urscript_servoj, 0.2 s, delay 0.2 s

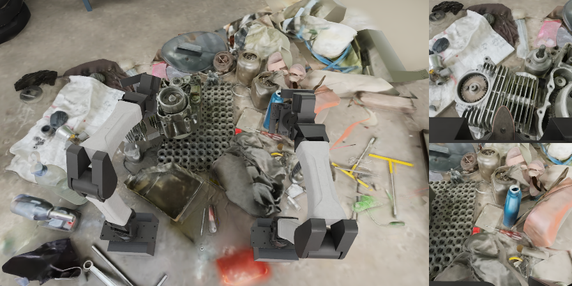R joints 1 72 71 -41 0 0, 335 -264 359, 74 1 -67, 1 -100 0, 73. L joints -12 97 84 -42 -35 -32, 409 258 303, 58 46 -68, 54 -83 -10, 26. Camera -146 -41 1073, 49 2 -87, 4 -100 1
servoj([0.0164, 1.2543, 1.2306, -0.7129, 0.0030, 0.0087]) # right
rq_move(4) # right
servoj([-0.2180, 1.6933, 1.4584, -0.7381, -0.6061, -0.5622]) # left
rq_move(165) # left

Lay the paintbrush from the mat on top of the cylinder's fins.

servoj([-0.1078, 1.9181, 1.7044, -0.6903, -0.4487, -0.3352]) # left
rq_move(255) # left
